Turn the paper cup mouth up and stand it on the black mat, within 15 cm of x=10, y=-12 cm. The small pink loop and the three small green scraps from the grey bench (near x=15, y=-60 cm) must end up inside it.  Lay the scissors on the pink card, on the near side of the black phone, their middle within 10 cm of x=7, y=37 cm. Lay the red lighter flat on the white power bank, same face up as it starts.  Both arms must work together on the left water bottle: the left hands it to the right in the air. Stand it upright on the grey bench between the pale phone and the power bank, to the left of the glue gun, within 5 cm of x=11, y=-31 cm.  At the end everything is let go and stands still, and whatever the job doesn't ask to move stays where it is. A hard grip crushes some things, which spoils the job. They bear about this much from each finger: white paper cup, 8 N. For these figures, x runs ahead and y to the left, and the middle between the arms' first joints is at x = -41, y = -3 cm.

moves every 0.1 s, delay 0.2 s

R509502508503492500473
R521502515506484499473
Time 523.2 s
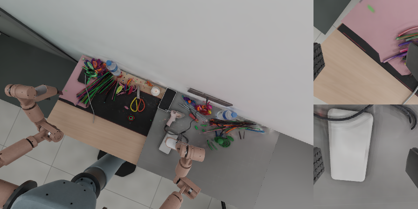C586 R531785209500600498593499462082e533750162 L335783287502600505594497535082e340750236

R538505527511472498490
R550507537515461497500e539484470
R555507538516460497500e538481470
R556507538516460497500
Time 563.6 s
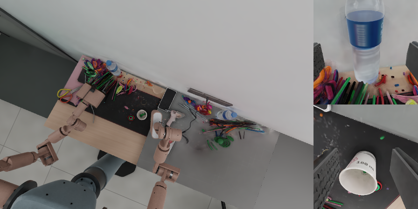C586 R496789247487597519490518402050e504752177 L416779316551524583585500448081e321777204

R563500486495517497500
R563500485495517497500
R563501485495516498500
R563502486495516498500
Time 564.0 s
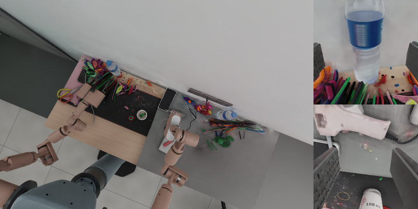C586 R523789241494599514467511406050e515749176 L416779316551524583585500448081e321777204

R563505486495517498500
R562507486495517498500
R561510485494517498500
R560513485494516498500
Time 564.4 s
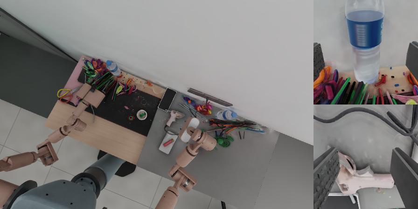C586 R549791235499600507446505416050e526744174 L416779316551524583585500448081e321777204

R557513487495515498500
R554513487496515499500
R538509491497511499500
R524505495498507499500
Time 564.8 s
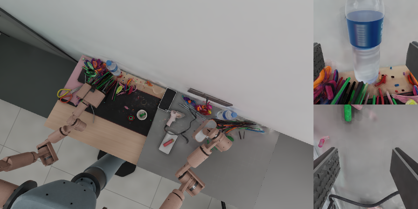C586 R573797229502600498428501431050e534735175 L416779316551524583585500448081e321777204

R511501499
hold
hold
hold
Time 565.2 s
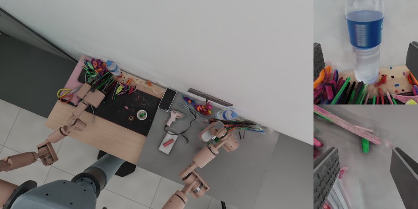C586 R582800227503600496422500438050e538728176 L416779316551524583585500448081e321777204

R499503501501503501481
R499506503502507501481
R498512504503510502492
R496516505503512502500
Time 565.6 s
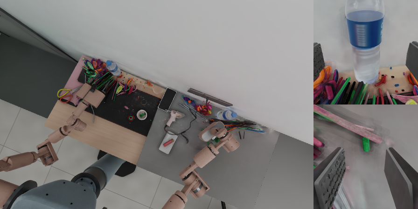C586 R582800228503600497419500441036e538729176 L416779316551524583585500448081e321777204

R497514503502508501500
R498511501
R499509501
R499509500
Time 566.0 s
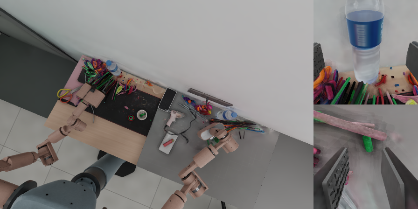C586 R582805229501600500412501452031e538730175 L416779316551524583585500448081e321777204

R499509500
R499509500
R499508500
R500508500
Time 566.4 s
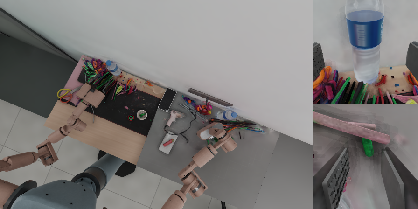C586 R582809229501600500412501452031e537731175 L416779316551524583585500448081e321777204

R500506500
R499503500
hold
hold
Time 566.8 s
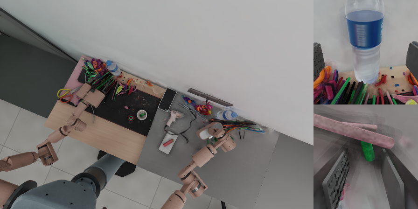C586 R582811229501600500412501452031e537732175 L416779316551524583585500448081e321777204

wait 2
R500500500500501501476
R500501500500501501476
R500500499500500500492
R500500499
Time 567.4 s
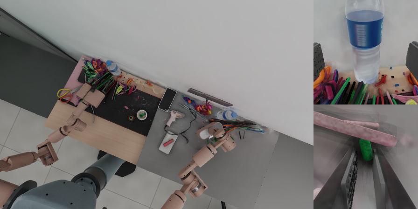C586 R582811230501600501412501453011e537731175 L416779316551524583585500448081e321777204

R500495501
R501489503
R500478505
R500469507
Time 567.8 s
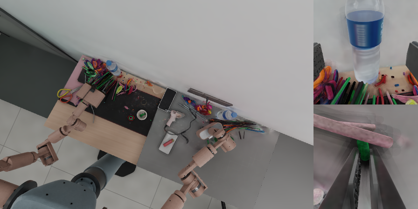C586 R581811229500600500412500453007e537731175 L416779316551524583585500448081e321777204

R501472507
R501478506
R501488503
R501496501
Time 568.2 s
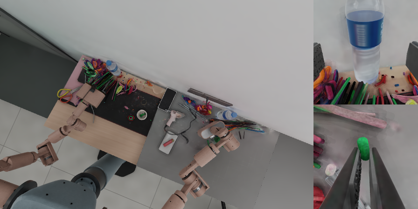C586 R581800232500600500412500453007e538726177 L416779316551524583585500448081e321777204

hold
hold
R488497502500494500500
R477495505500489500500
R457492509500480500500
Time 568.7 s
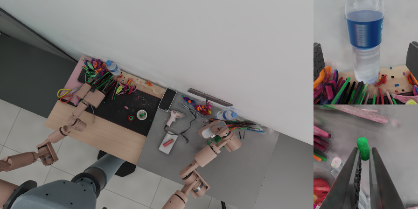C586 R581797233500600501413501451007e537726178 L416779316551524583585500448081e321777204

R441488512500471500500
R435489513500469500500
R435490513500469500500
R434492514500469500500
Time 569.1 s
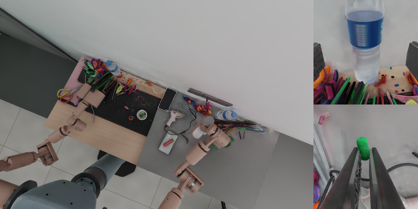C586 R562793236500600501434501425007e530733179 L416779316551524583585500448081e321777204

R434494514500469500500
R434497514500469500500
R433499514500469500500
R433500514500469501500
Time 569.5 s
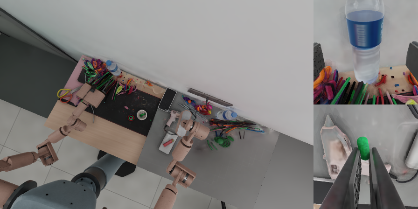C586 R535790242500600500475501403007e520738181 L416779316551524583585500448081e321777204

R433500514500469501500
R433499514500469500500
R432499514501469500500
R433499514501470500500
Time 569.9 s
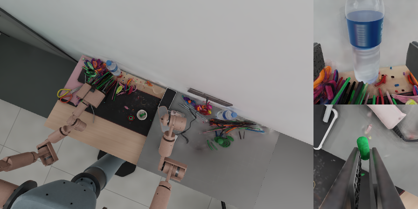C586 R507790247500600500522500403007e508739186 L416779316551524583585500448081e321777204

R434499513500470500500
R452506509500478500500
R469513506500487500500
R486521503500494500500
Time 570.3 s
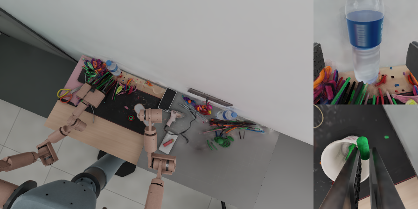C586 R480791253500600501562501422007e496736190 L416779316551524583585500448081e321777204

R496525500
R500526499
R500525499
R500517499
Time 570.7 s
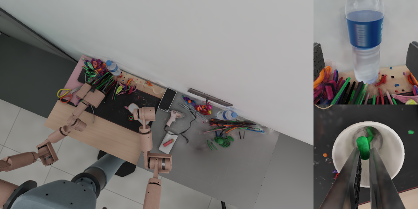C586 R474799255499600501568501427007e492737190 L416779316551524583585500448081e321777204

R500511499
R500505500500500500509
R499502500500500500509
hold
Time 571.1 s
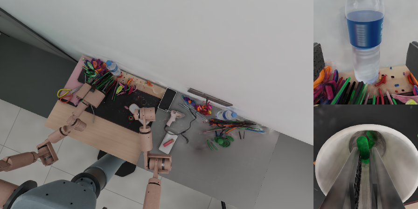C586 R474805255499600501568501427009e491739189 L416779316551524583585500448081e321777204

hold
hold
hold
hold
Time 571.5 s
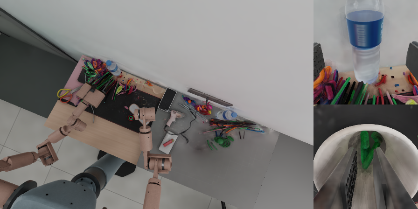C586 R474806255499600501568501427015e491739188 L416779316551524583585500448081e321777204

R500493500
R500486500
R500475500
R500465500
R495468504501492501500
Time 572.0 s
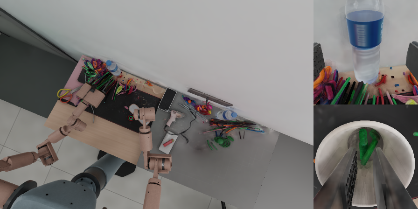C586 R475802254500600500569500427015e491738189 L416779316551524583585500448081e321777204

R489474507503484501500
R478485511506469500537
R469496515508455500537
R466500516508452500511
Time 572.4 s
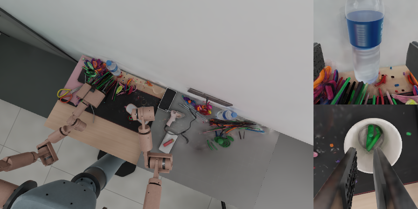C586 R472791256499600503581503442028e492734192 L416779316551524583585500448081e321777204

R466501515508453501500
R470509513508453501500
R474518511508453500500
R477523510507456500500
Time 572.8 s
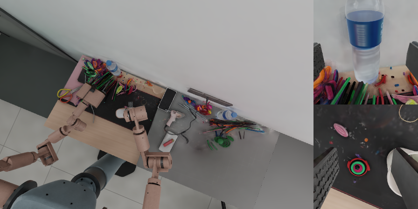C586 R457791263491599513599507514052e491732192 L416779316551524583585500448081e321777204

R479524508506458501500e502497501
R486518505504471501500e502497501
R492511504503483500500
R496505502502492500500
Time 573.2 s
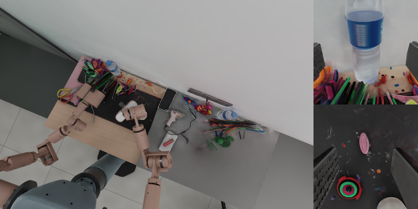C586 R448800267481597515570502572052e492732192 L416779316551524583585500448081e321777204

hold
hold
hold
hold
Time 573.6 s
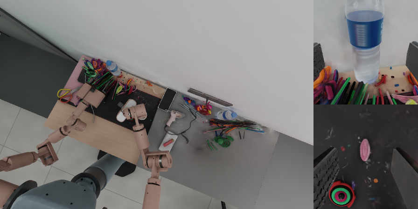C586 R446802268480597515561501579052e492732192 L416779316551524583585500448081e321777204

R499505501500501500482
R499509501499501500482
R498516501499502500493
R496520502
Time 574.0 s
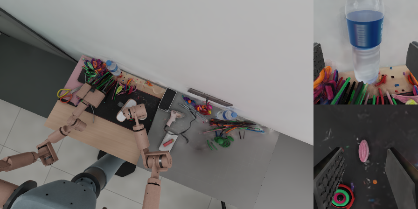C586 R446803268480597515562501579038e491732192 L416779316551524583585500448081e321777204

R496520501
R496517502
R497512502
R498507501
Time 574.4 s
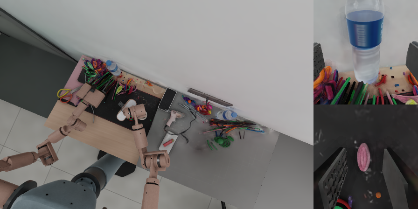C586 R445811269480597515563501578034e489733192 L416779316551524583585500448081e321777204

R499505500
R499504500
R499502500500501500475
R500501500500501500475
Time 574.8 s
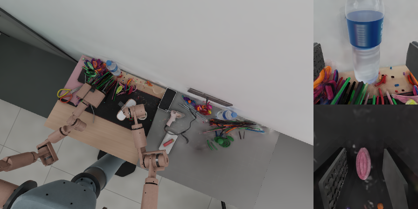C586 R445814269480597515563501577034e487733192 L416779316551524583585500448081e321777204

R500500500500500500491
hold
R501494500
R502489499
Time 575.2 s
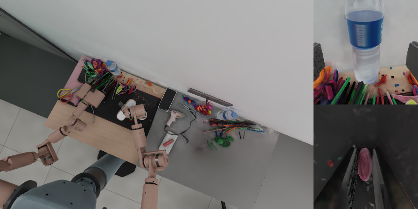C586 R445814269480597515564501577013e487733192 L416779316551524583585500448081e321777204

R505479498501500500507
R507470497
R506473498e514491504
R505479499e511490504
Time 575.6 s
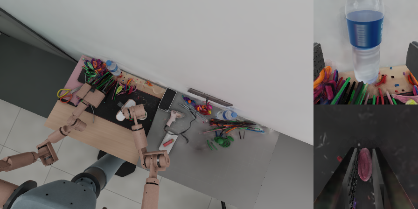C586 R445808268480597515564501577013e489733192 L416779316551524583585500448081e321777204

R504489500
R502497501
hold
hold
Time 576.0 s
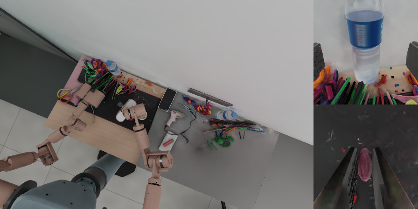C586 R446800268480597516564501577013e493731193 L416779316551524583585500448081e321777204

R505493497498500499500
R511486494497500497500
R524475490496500494500
R534468486494500492500
R544478483494500492500
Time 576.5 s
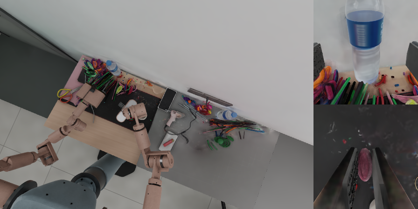C586 R450797265483598512564502577013e494728194 L416779316551524583585500448081e321777204

R550491480494500492500
R544498481494500493500
R535499485495500494500
R519500492498500497500
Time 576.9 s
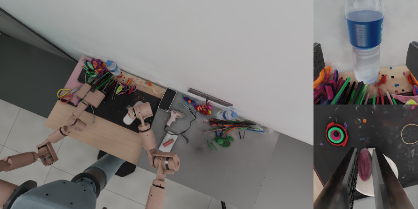C586 R468790258494600503564502577013e502723194 L416779316551524583585500448081e321777204

R505500499
hold
hold
hold
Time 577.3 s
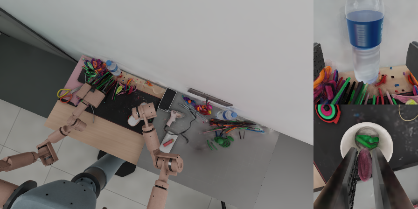C586 R475789255498600500563501577013e505723194 L416779316551524583585500448081e321777204

R501503500
R501507500
R501513499
R501518499
R501522499
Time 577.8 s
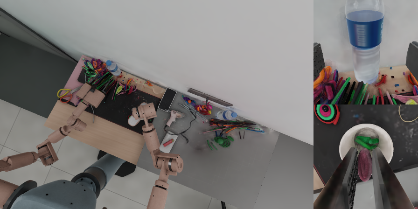C586 R474791255498600500563501577013e505724193 L416779316551524583585500448081e321777204

R501523499
R500521499
R500520499
R500514500
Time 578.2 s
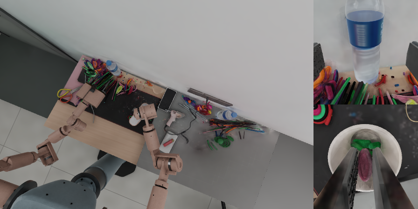C586 R475799255498600500564501577013e505728192 L416779316551524583585500448081e321777204

R500508500
R500504500500500499514
R500502499500500499509
hold
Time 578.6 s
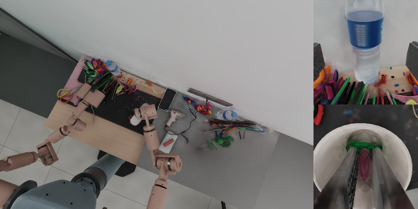C586 R476805255498600500564501577017e504730191 L416779316551524583585500448081e321777204

hold
hold
hold
R500495500 L502503503
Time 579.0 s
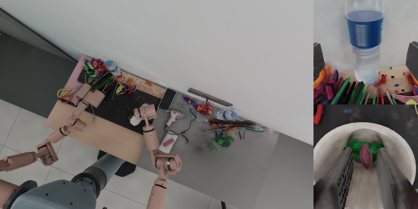C586 R476805255499600500564501577022e504730191 L416779316551524583585500448081e321777204

R500490500 L503507505
R500481501 L506513511
R500473501 L509517516e504494516
R500472501 L510519517e504493519
R500474501 L510519518
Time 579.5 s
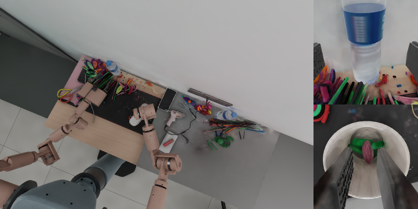C586 R475800254499600500563501577022e504728192 L418784319550525583585499448081e323776205

R501482501 L511517518
R501489501 L511514518
R500495500 L511510519e507488525
L512506519e503486531
